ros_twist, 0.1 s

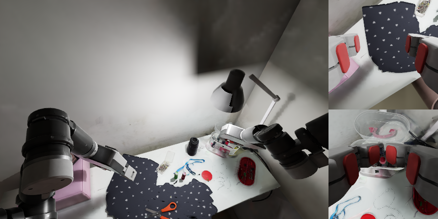R 519 -340 83, 51 -16 -85, -43 -90 -8, 13. L 338 170 133, 20 -7 -98, -37 -93 -1, 105. Base. Camera 77 -1 757, 69 -2 -72, -1 -100 1

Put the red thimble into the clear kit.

right_twist: {linear: {x: -0.001, y: -0.005, z: -0.019}, angular: {x: 0.00, y: 0.00, z: 0.00}}
right_gripper: {position: 0.013}
left_twist: {linear: {x: 0.000, y: 0.000, z: 0.000}, angular: {x: 0.00, y: 0.00, z: 0.00}}
left_gripper: {position: 0.106}
cmd_vel: {linear: {x: 0.000, y: 0.000}, angular: {z: 0.00}}
